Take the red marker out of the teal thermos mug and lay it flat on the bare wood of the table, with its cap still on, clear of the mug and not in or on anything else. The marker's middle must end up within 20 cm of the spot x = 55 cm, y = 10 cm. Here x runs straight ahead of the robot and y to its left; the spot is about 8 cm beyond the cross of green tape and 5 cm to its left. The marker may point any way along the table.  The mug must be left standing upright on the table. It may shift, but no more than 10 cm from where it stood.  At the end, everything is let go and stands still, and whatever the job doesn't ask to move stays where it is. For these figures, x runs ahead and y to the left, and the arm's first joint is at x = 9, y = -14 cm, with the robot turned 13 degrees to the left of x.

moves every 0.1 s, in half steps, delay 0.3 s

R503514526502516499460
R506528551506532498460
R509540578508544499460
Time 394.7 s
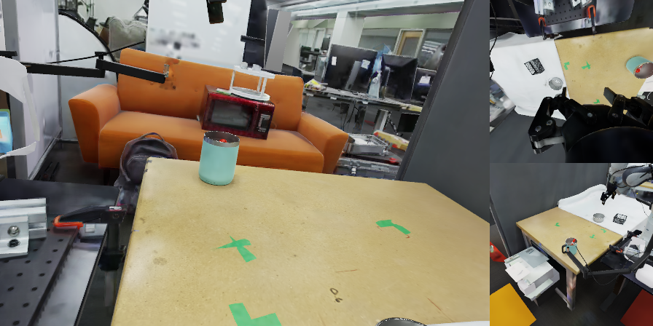C520 R486496369530594482493521597088e364415321

R514544591510550498460
R518546598511554500463
R519546601511556502472
R518546602514556503482
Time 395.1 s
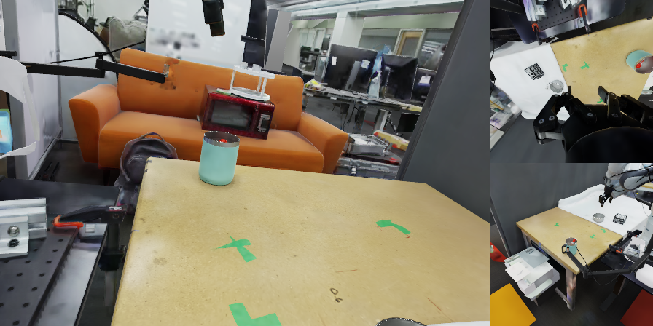C520 R485501376529593479510519598058e369413326

R518546604514556503491
R516548605514556503500
R515548605514556503500
R515548605513556502500
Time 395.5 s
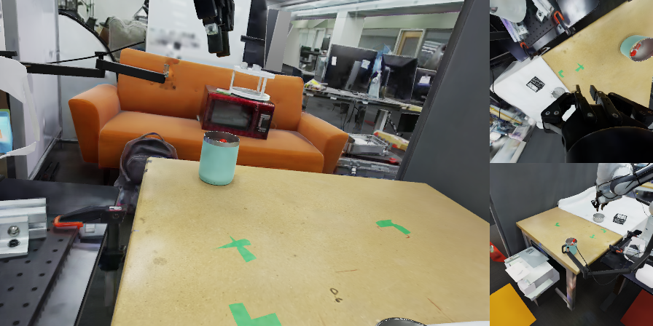C520 R487509388524594476536515592030e380407337

R516548603513556502500
R518548602513556500500
R519548601513556502500
R518550602513556502500
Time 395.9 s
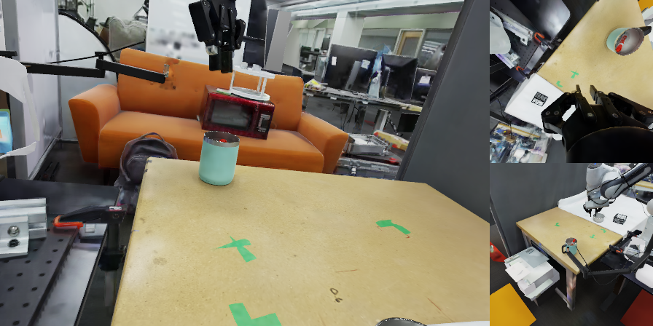C520 R488516401518595475559510580030e395404345

R516550605516556503500
R511552607519558506500
R507554608521560512500
R504562600519560512500
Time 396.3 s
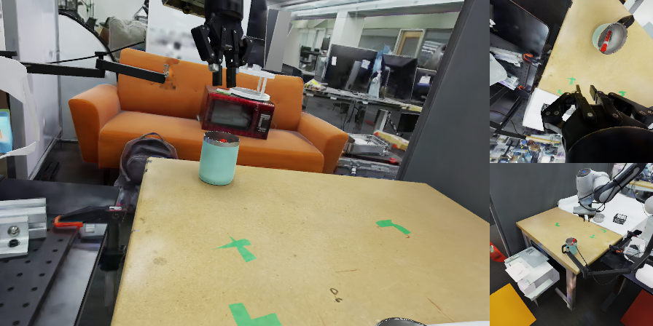C520 R490524413518595473578503563030e418403346

R502568593512560510500
R501568587509556507500
R504560577506552504500
R507546561503542501500e546544551
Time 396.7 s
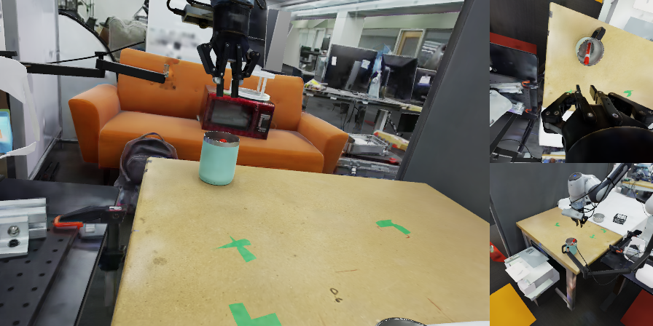C520 R491532427508598480592500538030e445408343

R511540547500530500500e523532551
R510532539499520498500
R506526534502516499500
R505520530502512499500
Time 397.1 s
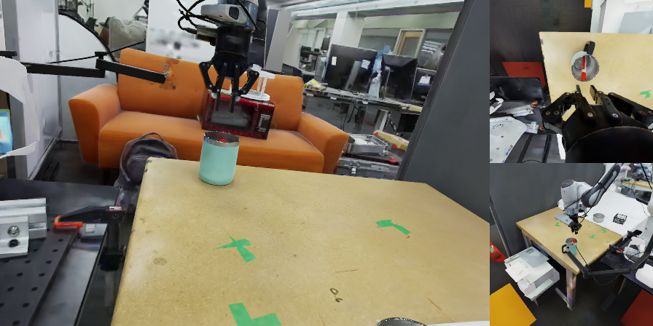C520 R491542435502598482598501518030e457416348

R507518525502512499500e491508533
R509516524502510499500e485506535
R506514523502508499500
R504508522502508499500
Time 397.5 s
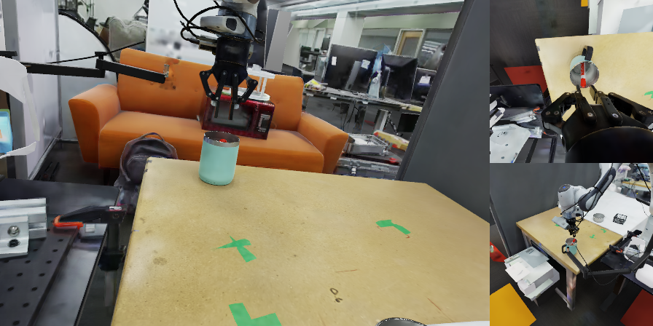C520 R491546438502598482599501513030e458418353

R504508522502508499500
R504506518502508499500e482500526
R505504515503506501500e483498523
R505500513
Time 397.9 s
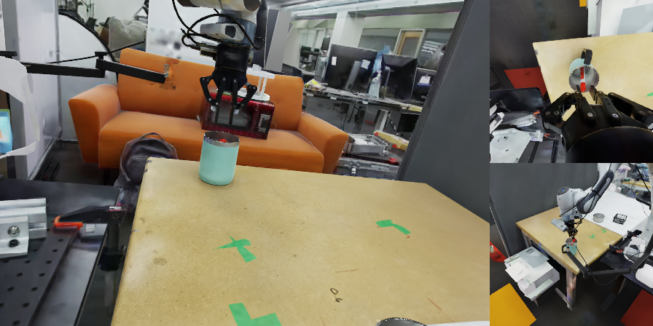C520 R491548440502598481599500511030e457419357

R504490511
R507488508
R506486506
R505488502
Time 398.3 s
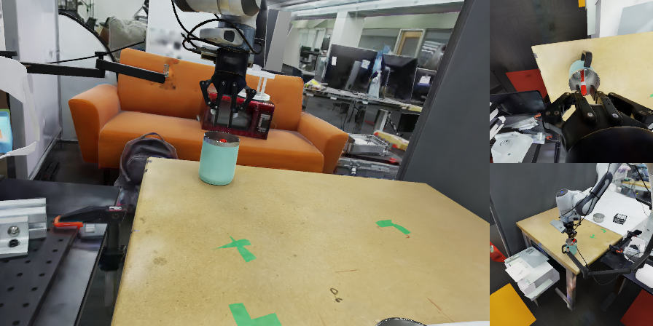C520 R491551442501598482600500509030e456420359

R502490499
R499494498
hold
hold
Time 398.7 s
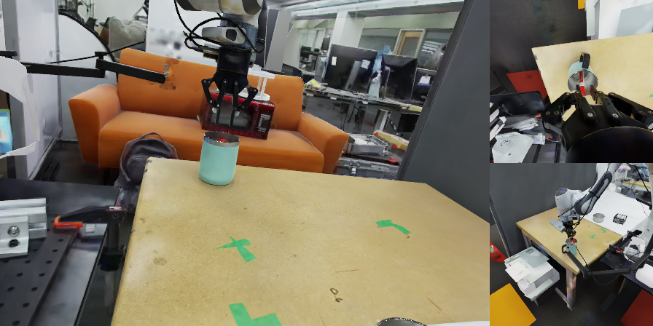C520 R492549442501598483600501508030e455420359

R499502496
R499502496
R499502496
R497502497
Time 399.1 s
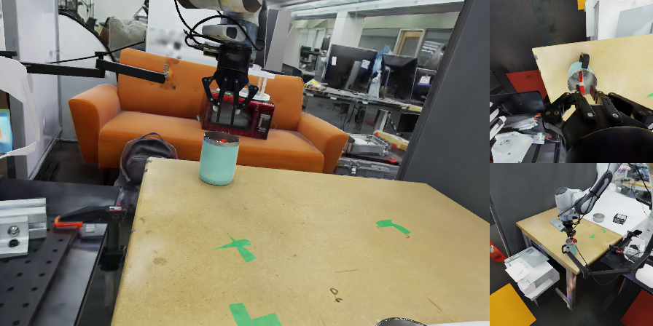C520 R492549442501598482600501509030e455419359

R497502497
R497502497
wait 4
R502524493
R504544488
R505558485
R508562487501502497500e503516526
R509552495e496514529
R504544499
R499536503
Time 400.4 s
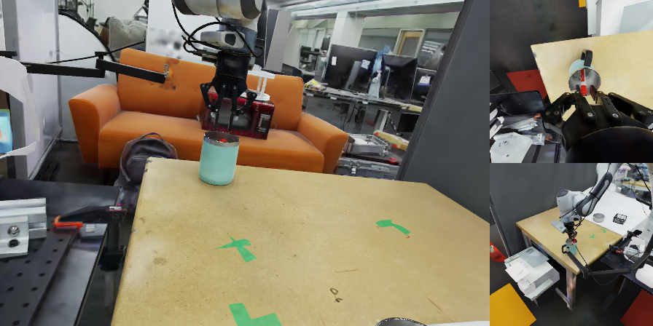C520 R492554439500598482600501508030e455420360

R499532503
R500532500e494510524
R502534499e491510527
R500532500
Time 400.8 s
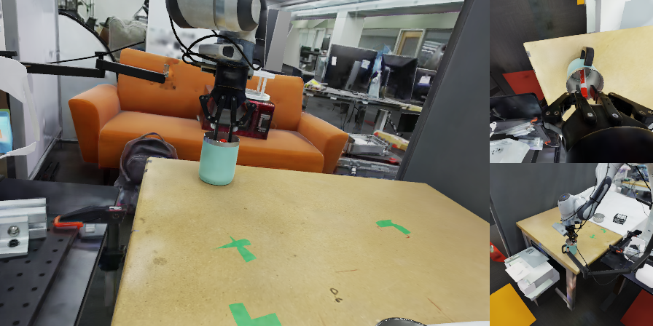C520 R492559438502598482600499508030e454421363

R498530501
R498524501
R498520501e495508517
R497518503e495508517
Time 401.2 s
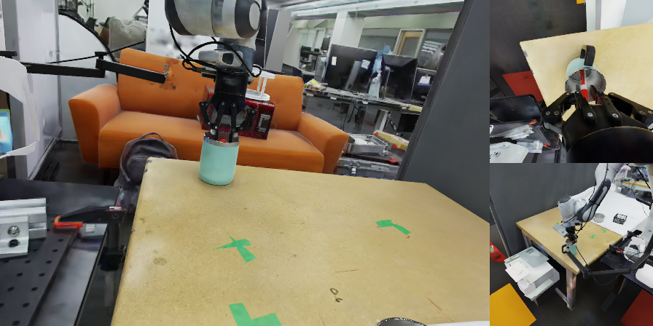C520 R493562437502598482600499507030e453421365

R498516505
R496512506
R498510505
R499510503
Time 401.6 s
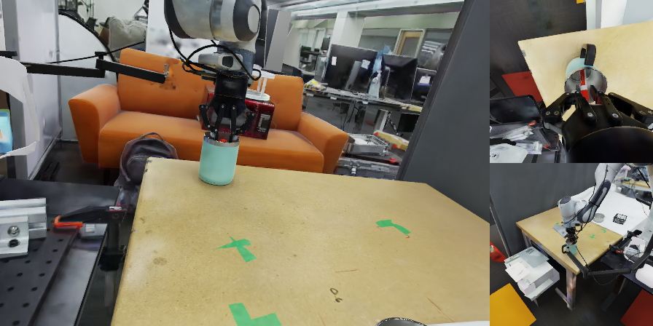C520 R493563437502598483600499507030e452422366

R499510503
R499508503
R499506503
R501502504
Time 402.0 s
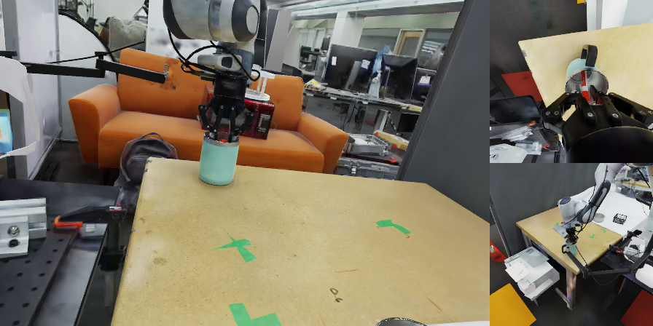C520 R493564437502598483600499508030e452422367

hold
R503498503
R503498503
R503498503
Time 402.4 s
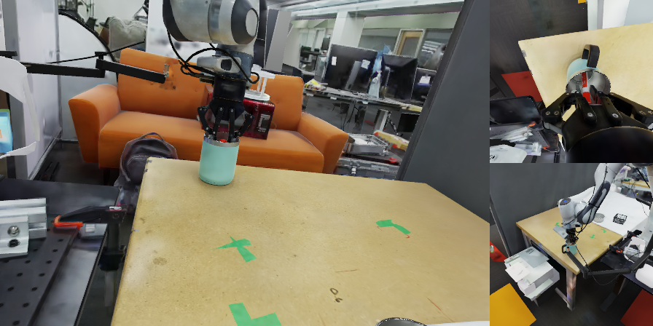C520 R492565437502599483600500508030e452422367

hold
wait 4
R499500498498500501470
R499500498498500501470
R499500498498500501473
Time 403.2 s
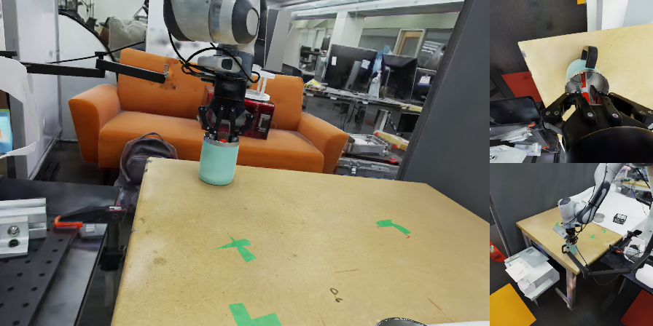C520 R493564437502599483600500508030e452422367

R499500498498500501482
R499500498498500501484
R499500498498500501484
R499500498498500501484
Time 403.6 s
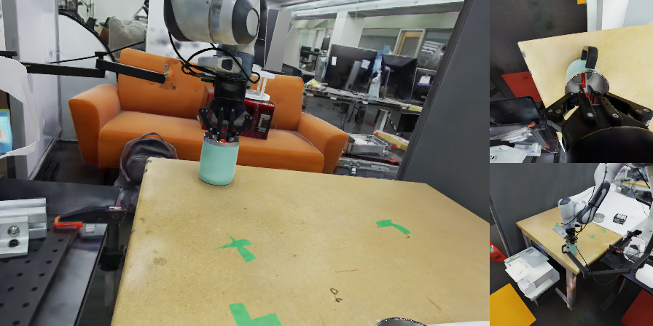C520 R493565437502599483600500508016e452422367

hold
hold
hold
hold
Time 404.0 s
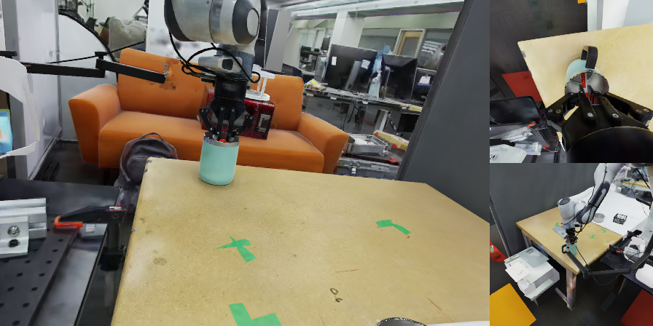C520 R493565437501598482600500508016e452423367

R498482501489500500490
R497464503478500499490
R501432502482500498490
R505408502492500496490e455464488
R510388481514502497490e438432446
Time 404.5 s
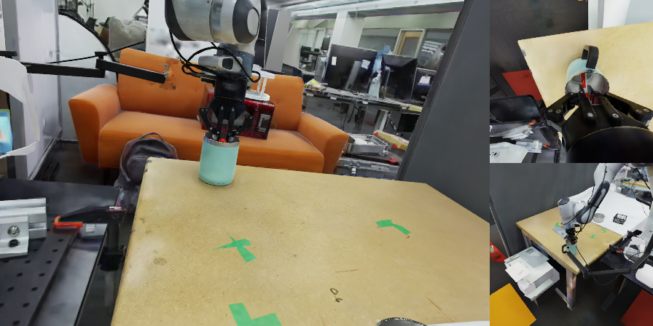C520 R492563436501597477600501508016e451422368

R515370459529502498490
R516364437542500500490
R514368421551500499490
R506408428537500495490
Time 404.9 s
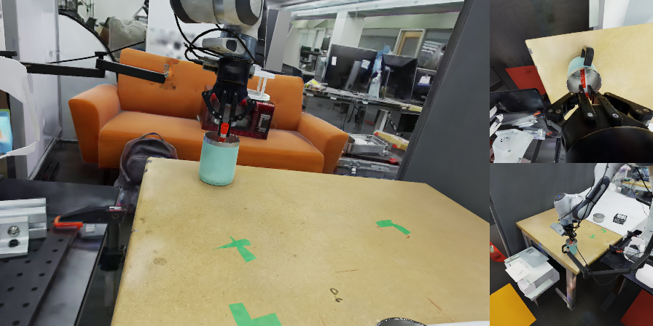C520 R493551438499598478600503508016e446418364

R496448442521500493490
R487480464510500492490
R484498485506500494490
R490502489505500496490
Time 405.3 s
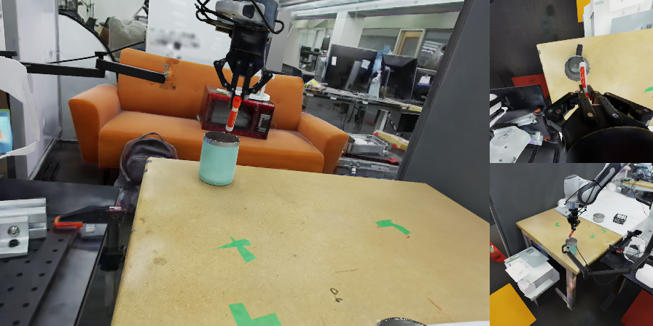C520 R497535430497600497600503508016e438408353

R497498491505502496490
R500494489
R501492491
R500492494
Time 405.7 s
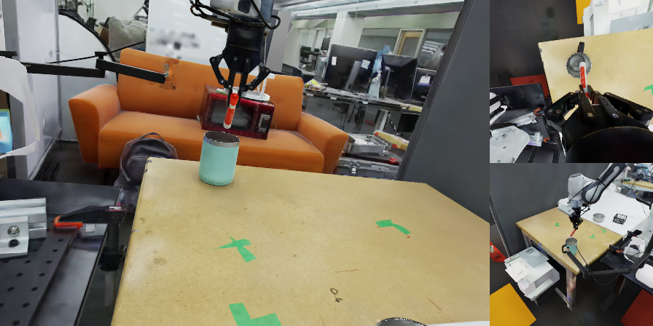C520 R495535430498600499600502508016e435406350

R497496499
hold
hold
R501504504
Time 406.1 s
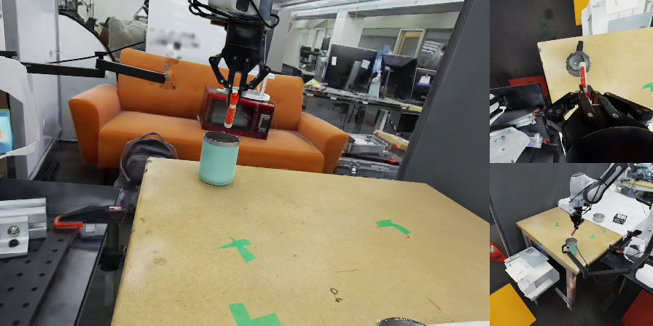C520 R495534428500600500600500508016e434405349

R503504503
R503504503
R503504503
R503502503
R503504503
R503502503
R518506479511500500490
R535508456522500501490
R546508432529498502490
R550510414532498501490
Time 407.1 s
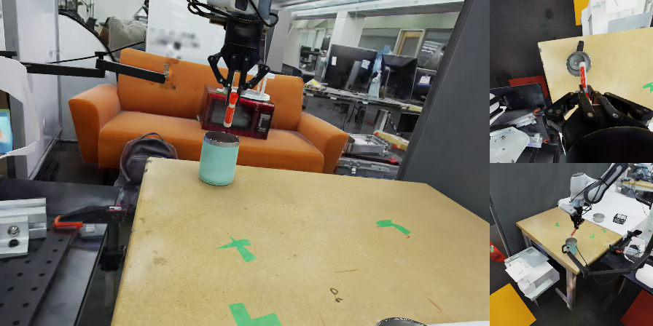C520 R495534428500600501600500507016e433405348

R548508408533498499490
R540508411533498497490
R537512414531498497490
R536516417532498499490
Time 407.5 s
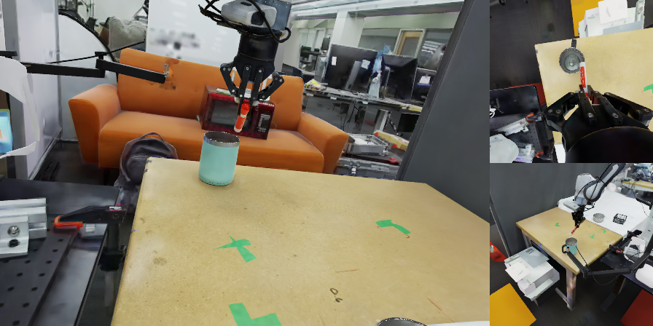C520 R503537421497599517600502507016e434405345

R535520421532496499490
R537528425533496499490
R539536431534496500490
R535542437535496502490
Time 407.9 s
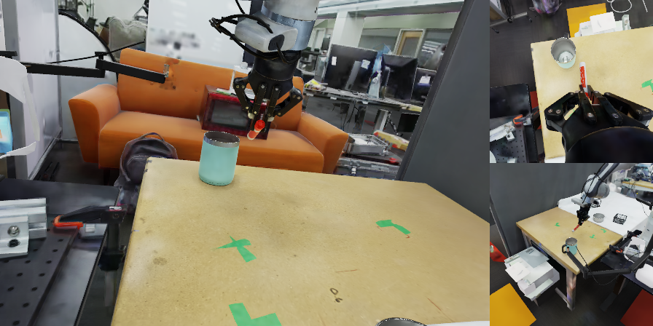C520 R511541407497593537600501506016e436404342

R537548442536494504490
R539552450538494505490
R544552457540494505490
R546560462536496504490
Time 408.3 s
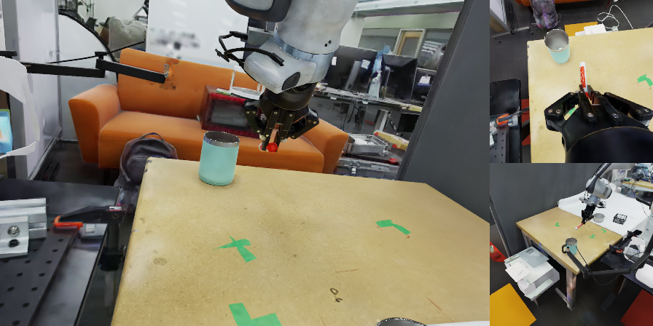C520 R516547394498586552600499506016e443406339

R547568464529496504490
R545574467525496504490
R533554484518496504490
R528560490513496502490
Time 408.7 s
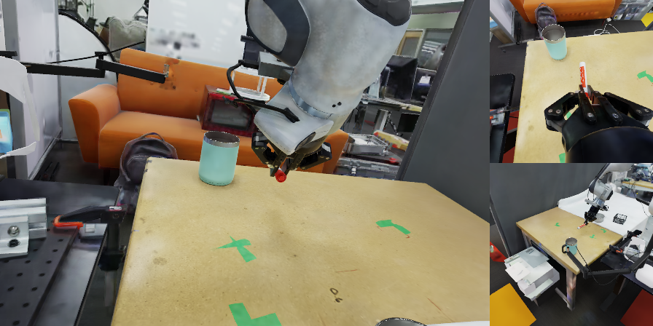C520 R522555385497576565600499506016e455412335

R525562493509498501490
R523564494507498502490
R520562491505498502490
R517544494
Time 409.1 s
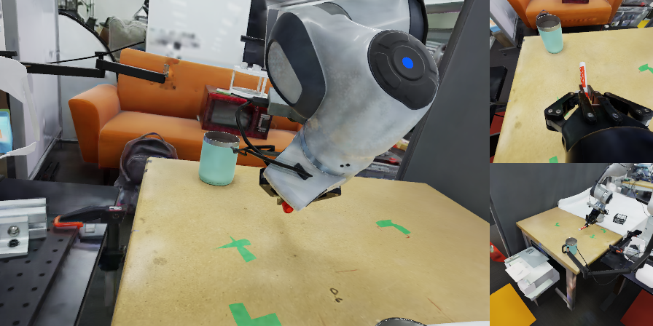C520 R526565380496572569600499507016e465419332

R515538499
R511532502
R510530503
R508528504
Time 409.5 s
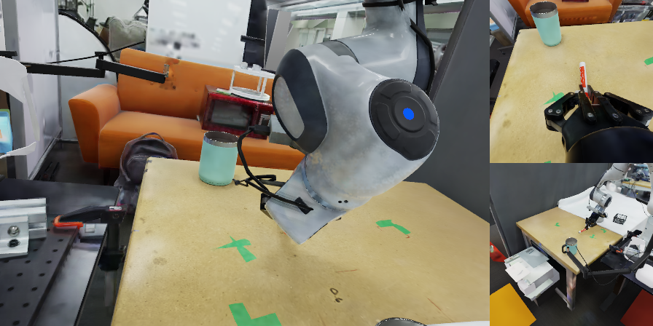C520 R528573378495572569600500507016e472425332

R507526502
R509524501
R508522499
R508522499
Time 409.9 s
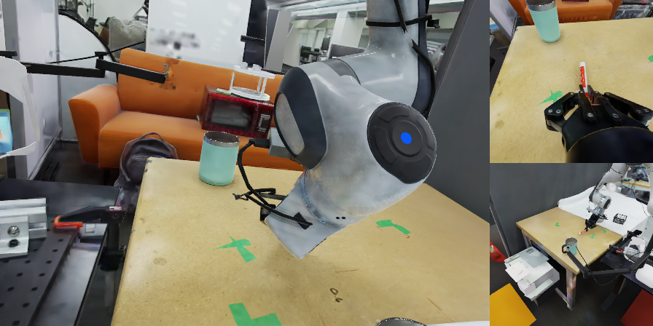C520 R528577378495571570600500507016e475428331

R506518500
R506514500
R504508501
R505504502
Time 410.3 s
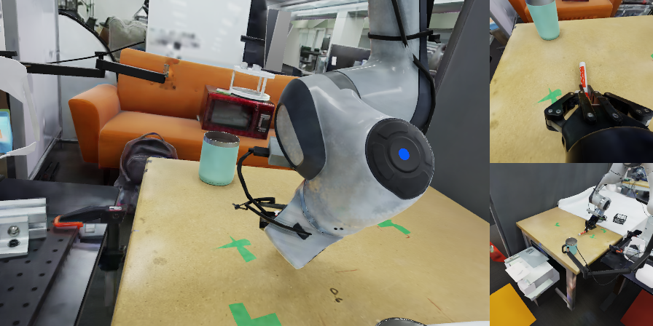C520 R528580378495571570600500507016e476430331

R505502502
R504502501
R503502501
hold
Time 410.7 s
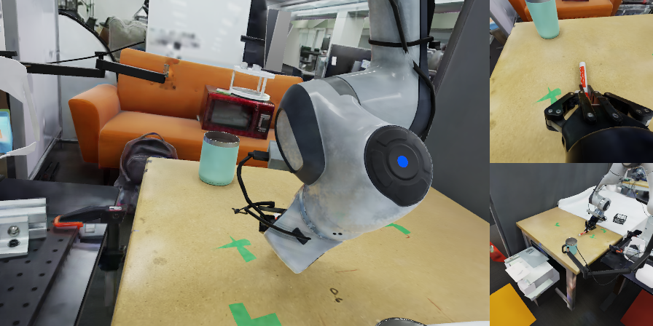C520 R529581378495571570600500507016e477431331

hold
hold
R499500503500498500518
R499498503500498500518
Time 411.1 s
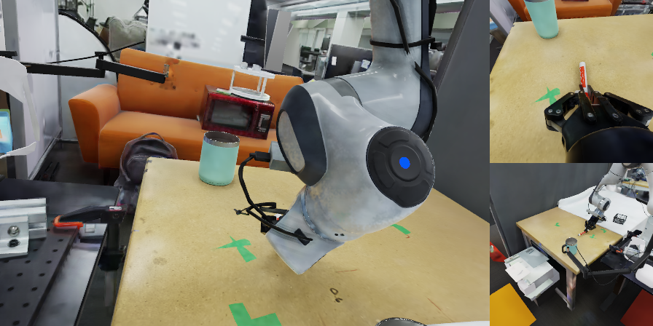C520 R529581378495571570600500507016e477431331

R499498503500498500518
R498498501501498502511
hold
hold
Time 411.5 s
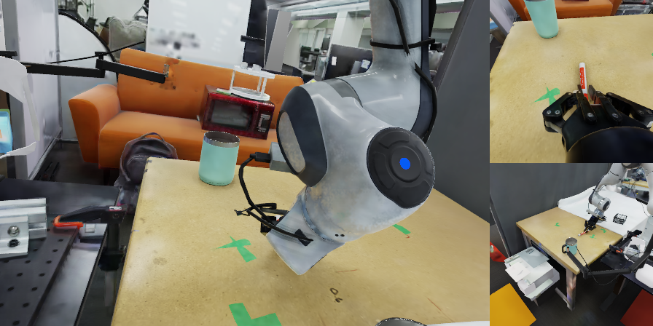C520 R529581378495571570600500507032e478431331

hold
hold
hold
hold
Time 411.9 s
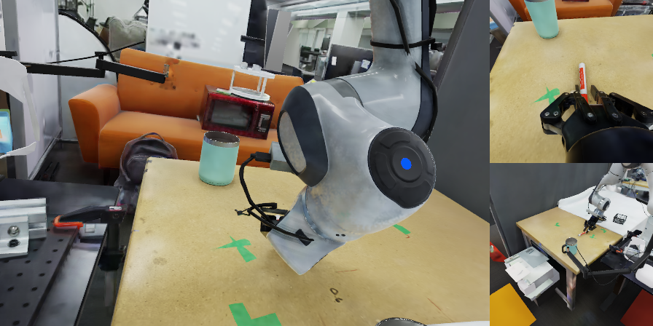C520 R529581378495571571600500508034e478431331

hold
hold
R500456489500502500521
R503410480500502500521
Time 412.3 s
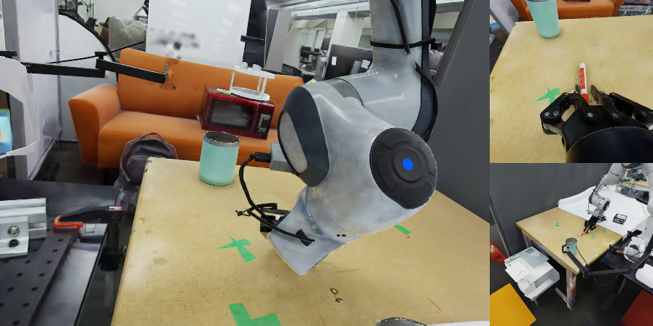C520 R529581378494571571600500509034e477431331

R502368470500502500518
R497338463500504500509
R487370469
R476414481
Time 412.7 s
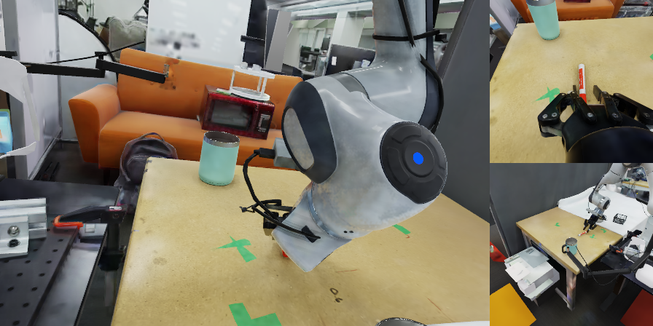C520 R531575377493570571600500509054e474428331

R471458489
R471486496
R475494496
R482494496
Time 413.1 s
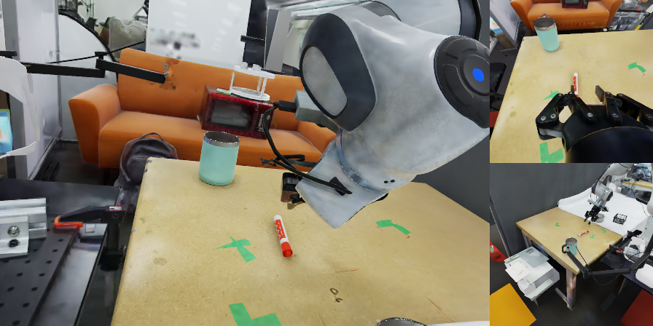C520 R532559373495570571600499508055e466419329

R489490498
R495488498
R499490498
R500494500
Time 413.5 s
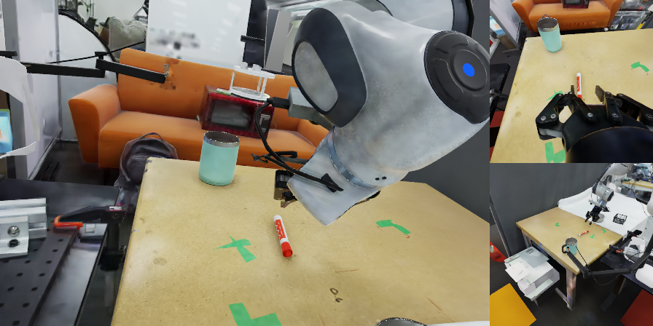C520 R530560373494570571600501508055e464418329

hold
hold
R503504501
R503504501
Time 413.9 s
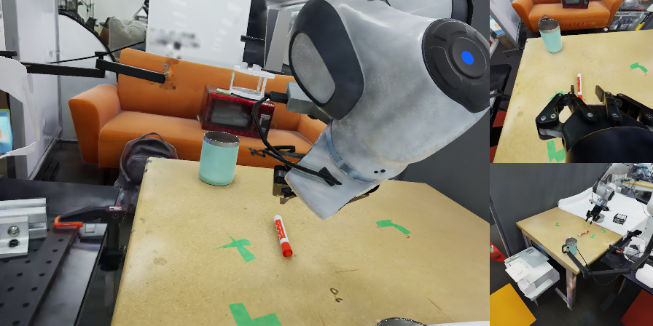C520 R529558373495570571600500507055e463417329

R504504499
R504504499
R504504499
R504504499
R502504499
R503504501
R503504501
R503504501
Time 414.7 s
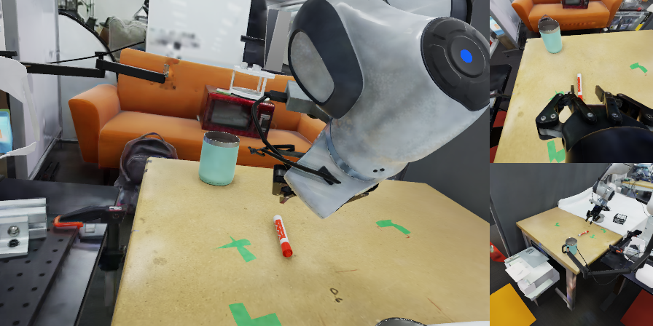C520 R529558373495570571600500507055e463417329

R502504499
R502504499
hold
hold
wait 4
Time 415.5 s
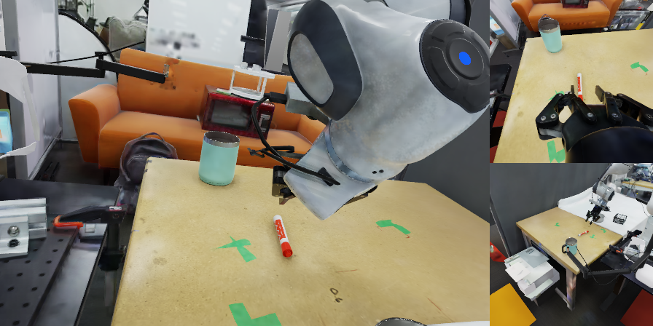C520 R529559373495571571600500507055e463417329

done
